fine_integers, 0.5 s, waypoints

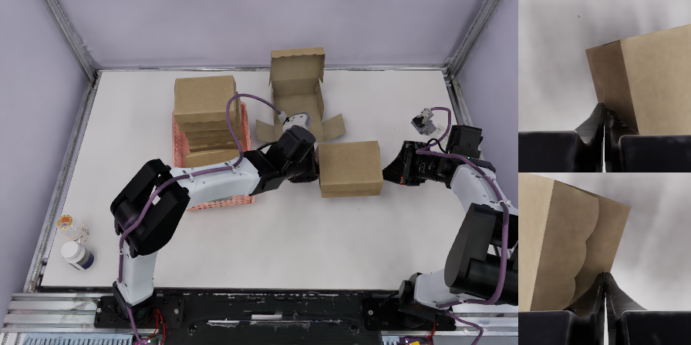R 315 -274 109, 55 60 -58, 29 -79 -54, 1. L 327 -109 101, 58 -52 -63, -23 -84 49, 0. Camera -175 11 956, 50 2 -87, 1 -100 -2
31487,-27361,10859,-23283,-1193,-8607,133,32745,-10903,10072,24151,-608,8733,47

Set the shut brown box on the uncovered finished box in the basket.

30106,-17511,15944,-22827,-1084,-7966,292,30425,-4155,16634,23038,-797,8423,281
